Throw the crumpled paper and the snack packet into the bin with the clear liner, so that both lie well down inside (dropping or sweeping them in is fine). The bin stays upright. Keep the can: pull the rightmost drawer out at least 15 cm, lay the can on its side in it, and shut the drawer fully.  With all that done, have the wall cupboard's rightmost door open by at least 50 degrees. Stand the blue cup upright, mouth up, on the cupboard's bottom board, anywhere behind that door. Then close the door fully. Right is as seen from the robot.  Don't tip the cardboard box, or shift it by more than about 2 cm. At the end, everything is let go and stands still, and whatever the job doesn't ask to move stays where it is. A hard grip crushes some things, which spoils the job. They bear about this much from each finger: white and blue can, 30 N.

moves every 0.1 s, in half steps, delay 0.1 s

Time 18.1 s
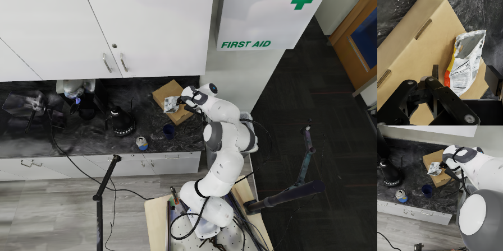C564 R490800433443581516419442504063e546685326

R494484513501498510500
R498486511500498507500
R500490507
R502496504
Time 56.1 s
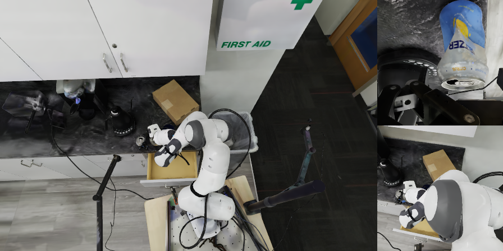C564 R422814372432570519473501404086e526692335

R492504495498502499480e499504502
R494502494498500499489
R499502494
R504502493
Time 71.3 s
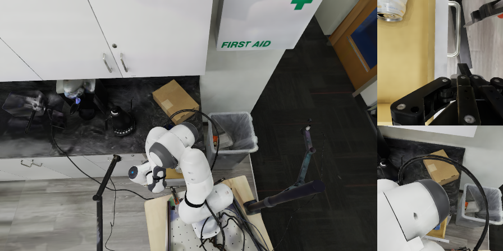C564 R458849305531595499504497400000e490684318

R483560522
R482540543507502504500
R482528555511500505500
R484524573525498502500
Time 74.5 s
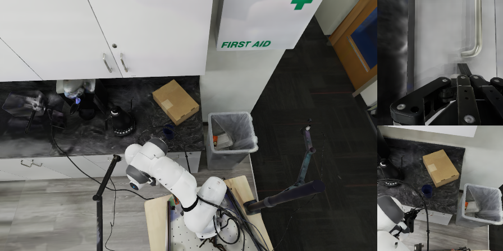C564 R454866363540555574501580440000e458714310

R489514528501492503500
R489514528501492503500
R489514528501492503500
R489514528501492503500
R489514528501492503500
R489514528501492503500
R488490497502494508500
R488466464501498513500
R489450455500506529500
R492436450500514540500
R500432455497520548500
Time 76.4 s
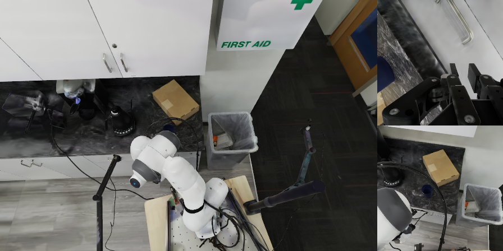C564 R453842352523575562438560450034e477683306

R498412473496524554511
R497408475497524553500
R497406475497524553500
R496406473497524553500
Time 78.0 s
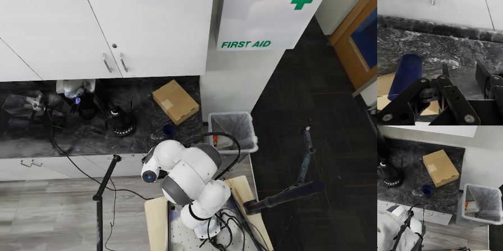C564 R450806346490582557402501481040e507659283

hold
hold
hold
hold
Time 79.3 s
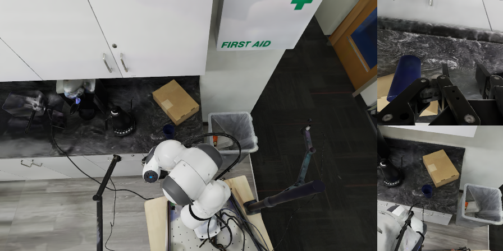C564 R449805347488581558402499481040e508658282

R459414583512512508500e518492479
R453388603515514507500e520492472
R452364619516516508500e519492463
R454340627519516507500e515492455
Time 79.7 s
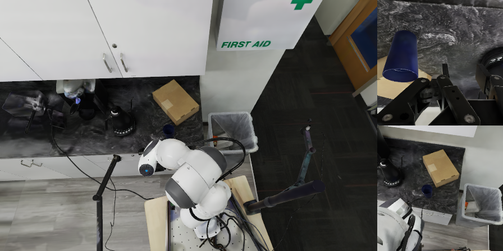C564 R443790361489576564401495489040e511657279

R459320631522516507500e510492447
R466304630523516508500e502494442
R471292626525516506500e494498439
R476284618523514505500e483500437
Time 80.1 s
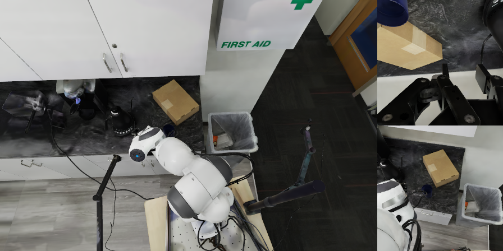C564 R439761382491566574401490497040e513656271

R480282606522514502500e472504437
R481286592521512501500e461508439
R479296577520510499500e449514443
R476312563518506495500e437518450
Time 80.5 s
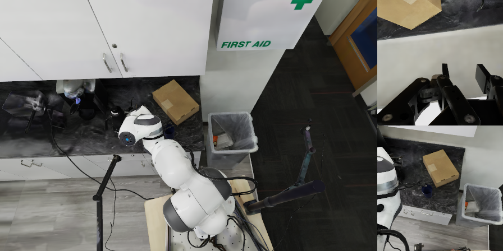C564 R437727398495556583401487503040e509657261

R473330554516504494500e430522457
R466352545514502490500e422526466
R461376539511502490500e417530478
R456402536508500488500e417532489
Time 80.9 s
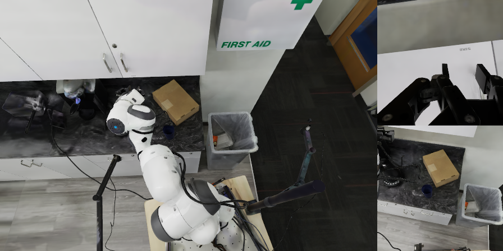C564 R433702405498547588401490503040e499660255

R453426532506498487500e418534498
R453448532503498488500e423534505
R454464530500498488500e429532511
R457478530498496489500e435530516
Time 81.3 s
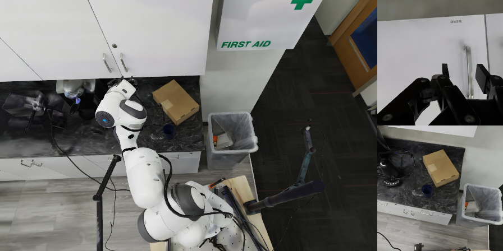C564 R428692410499544590400496501040e488664253

R459486526495496492500e446528518
R465492521496498495500e458522518
R471494515e471516515
R478496508e482508513
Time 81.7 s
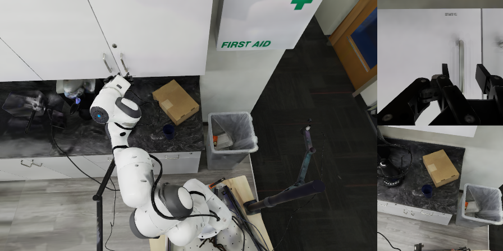C564 R424691413500543590400500500040e482668255

R482496505
R484494502494500501500
R484494502493498503500
R486494500493498503500
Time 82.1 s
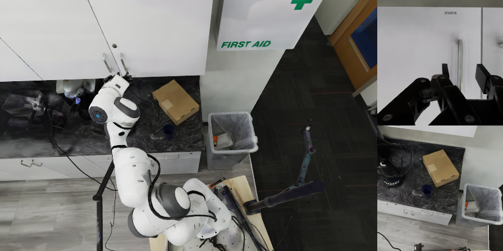C564 R424691414501543590400502500040e480669255

R486496500493500503500
R486498500493500503500
R490500501
R494500501
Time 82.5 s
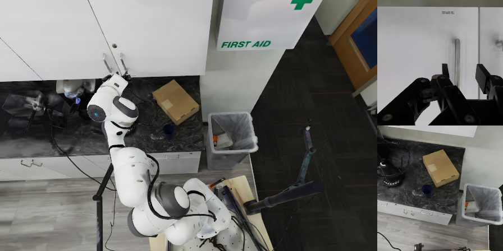C564 R422690414500544590400501500040e480669255

hold
hold
hold
hold
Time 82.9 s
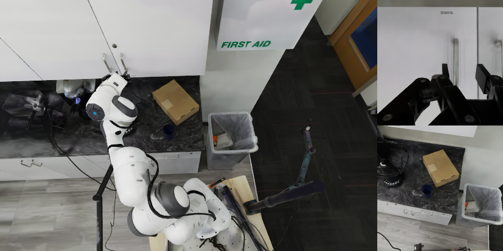C564 R422690414500545589400500500040e480669256

hold
hold
hold
hold
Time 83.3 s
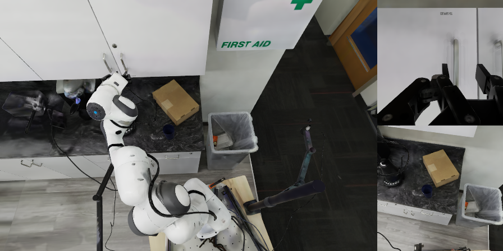C564 R422691414500546589400500500040e480668257

hold
R500512519
R500522538499500502500
R501530558
R501532572
R499524568
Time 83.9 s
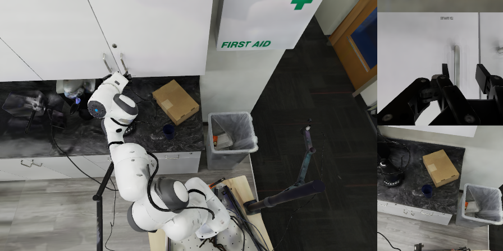C564 R422695419501547588400501501040e479669261

R495516559505498503500
R493512548505496503500
R491510540505496503500
R492506528
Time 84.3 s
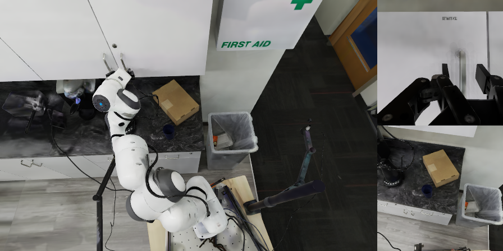C564 R423699427500547588400500500040e477670268

R494500517
R494496510503498502460
R494496506503498502460
R494496506503498502463
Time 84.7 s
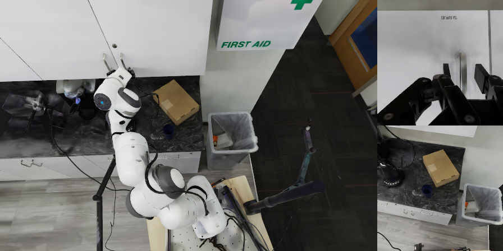C564 R422699429500547588400500500028e476670270

R497498505503498502473
R498498506503498502481
R498500503502498501491
R498500503502498501491
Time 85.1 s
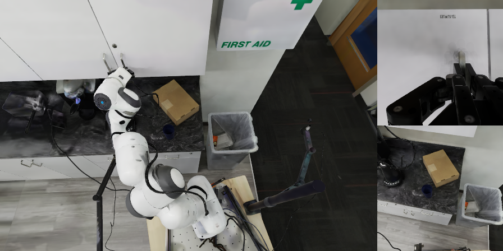C564 R422699429500547589400500500010e477670269

R498500503502498501491
R498500503
R498500503
R498500503
R498500503
R502500482
R506500461
R513500432500498500491
R518500409497496501491
R522500395
R527500391
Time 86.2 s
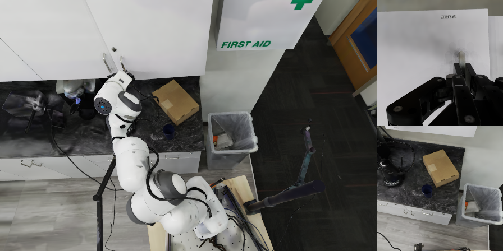C564 R424699420499547588400500499010e479669262

R531500392497498501491
R535500394
R540500393498498499491
R546500392
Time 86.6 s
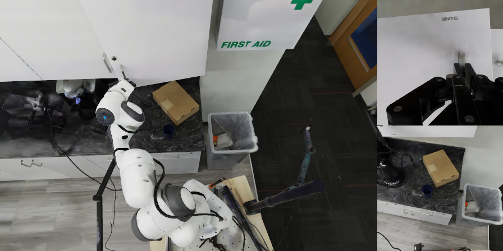C564 R427699407496549587400499496010e486666250

R550500389498500499491
R554500390
R560500389498502499491
R564500389497502501491
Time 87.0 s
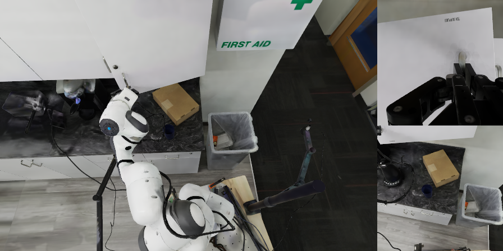C564 R432699395494551586400500494010e493667239

R570500391
R574500393497502501491
R578500393
R581500395497502501491
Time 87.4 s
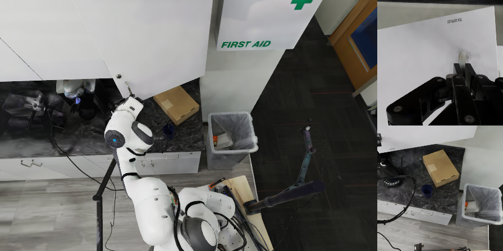C564 R439699382493552585400500492010e501669227

R586500399
R590500401497502501491
R595500404496502502491
R598500406
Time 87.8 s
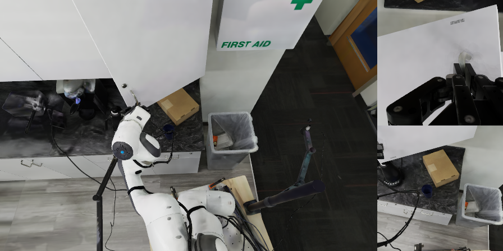C564 R447699371493554584400500492010e511674217

R601500410496502502491
R603502414
R607502419496502502491
R609502423
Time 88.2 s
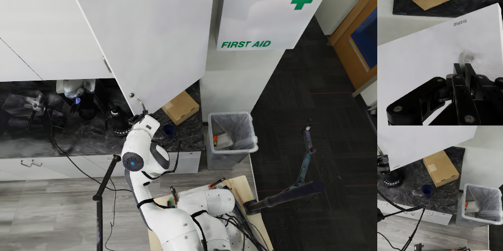C564 R459699359493556583400501491010e523682206

R611502427496500502491
R610502433
R593502448
R585502457
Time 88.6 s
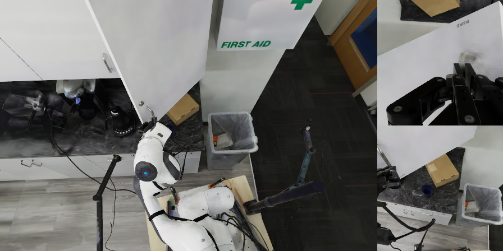C564 R468699352493557582400501490010e531690200

R578502464500502504491
R573502468
R568502472
R556502479498500503491
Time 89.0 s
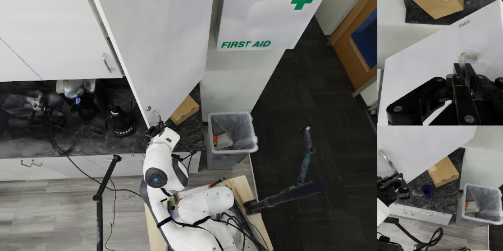C564 R475699348493558581400501490010e536697197

R551502483
R547502485
R545502486
R545502486
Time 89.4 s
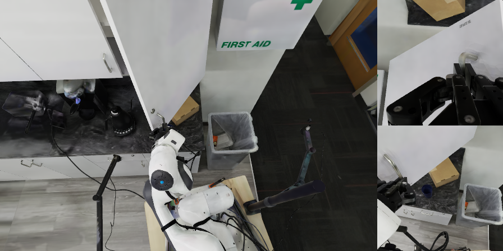C564 R478699346492558581401501490010e539701195

R545502486
R544502488
R538502489
R533502493
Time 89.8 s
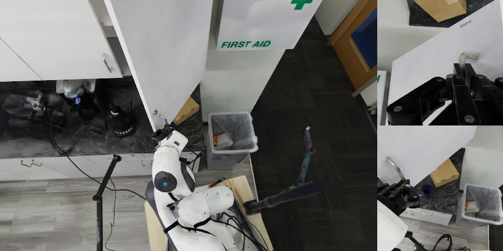C564 R481699344492558581401501490010e540703194

R528502494e524520496
R527502496
R524502496
R524502496
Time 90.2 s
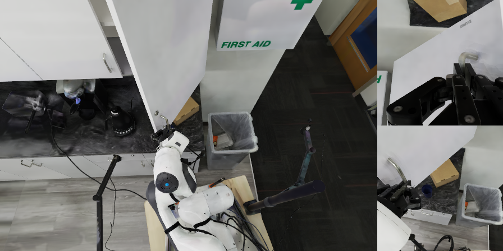C564 R482699344492558581401501490010e541704194

R523502498
R517502499
R513502501
R511502502
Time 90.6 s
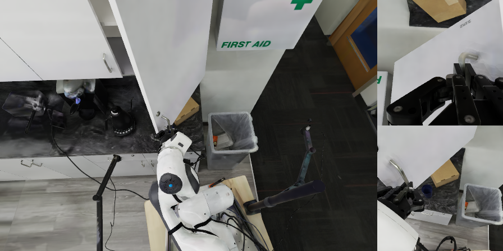C564 R483699343491558581401500489010e543706194

R509502504
R507502504
R507502504
R507502504
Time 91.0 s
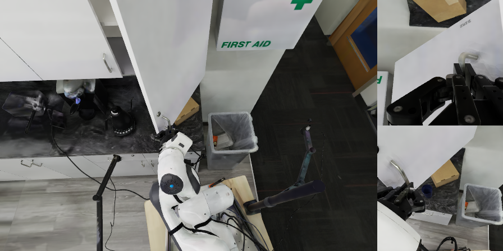C564 R484699343491558581401499489010e543706193

R507502504
R502502504500502500527
R499502502500502500527
R509492482500502500526
R514482459499502502517
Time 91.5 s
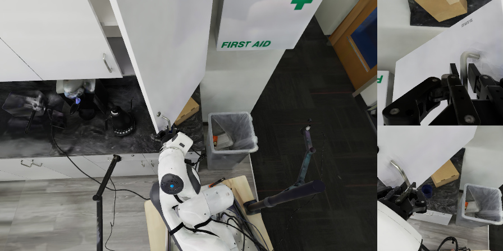C564 R485698343491558581401500489028e543708193

R503490436494504501508
R486498418493504500500
R459518412490504501500e545542500
R437536412490504501500e546526506
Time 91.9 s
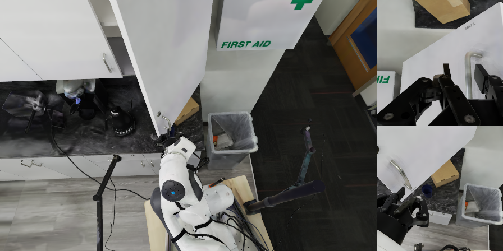C564 R487697335494559580400500493037e546713192

R424548418487506501500
R421556423487506501500
R418564435487508501540
R418572447487510501540e509470513
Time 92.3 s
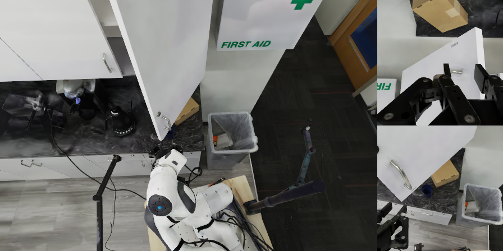C564 R479703325497562578400500496039e551717192

R423584472487512501540e499456513
R425594490487512501540
R432602513489510502532
R436604533492510502523
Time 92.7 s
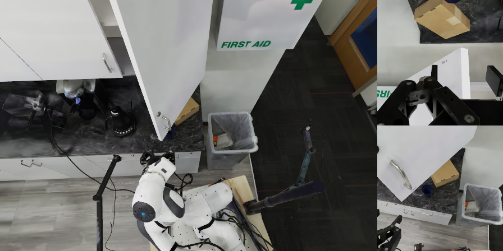C564 R472714323504563577400501505078e549713193

R442600546496508502515
R448598555496510502506e434426510
R452596560499510502500e421426511
R454598561498510503500
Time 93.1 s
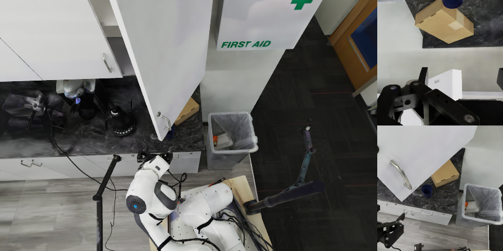C564 R468724330508562578400501510088e543707193

R455600559498510503500
R456600557498510503500
R458602554498510503500
R459604552498510503500
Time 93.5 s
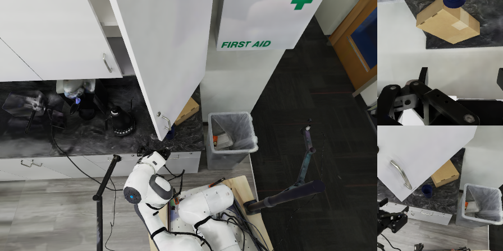C564 R466736341514560579401502517088e528698195

R460606551497510505500
R461608549497510505500
R465610547497510505500
R466610545496510507500
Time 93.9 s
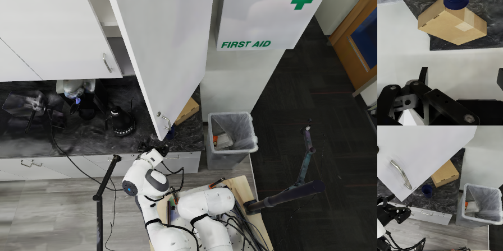C564 R464747348519558579402503522088e515693199

R466610542496510507500
R464610541496508507500
R465610539496508507500
R466610538497508508500
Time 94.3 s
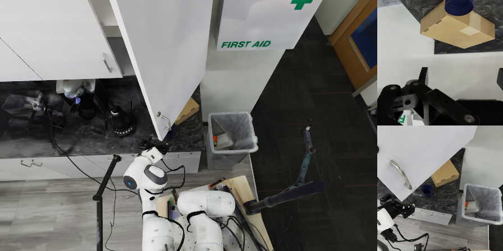C564 R464759356524556579404503527088e498691205

R469612537497508508500
R470612535497508508500
R470610535496508509500
R468610534498508511500
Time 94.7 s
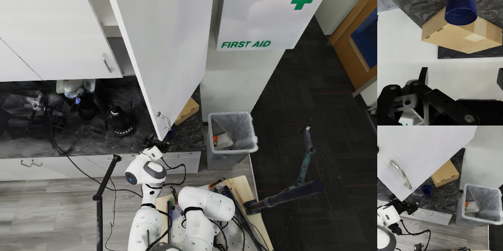C564 R465774363529554579405504532088e480693214

R468610534498510511500
R469610533499510509500
R469602533501508510500
R469590530502506508500
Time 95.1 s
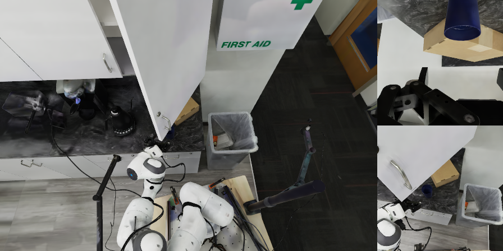C564 R465787368533555577407504537088e468697222

R472576525503506509500
R470556514502502508500
R469548508503502509500
R468544506502500508500
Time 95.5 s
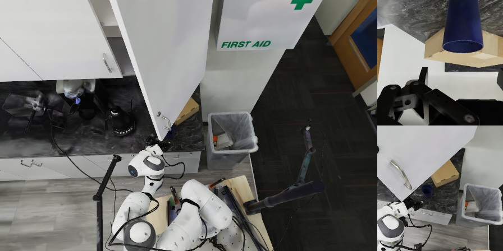C564 R465794373536554576408504540088e460703228

R469546504502500508500
R469544504502500508500
R471542505502500511500
R469540504502500511500
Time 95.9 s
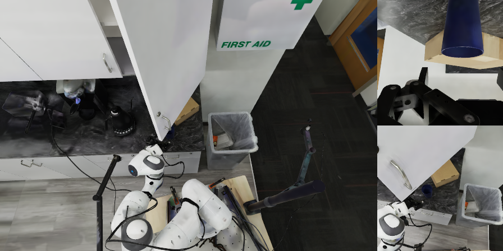C564 R465797374537553576409504541088e458705229

R470540502501500510500
R470540502501500510500
R469534499501500510500
R469530497501500510500
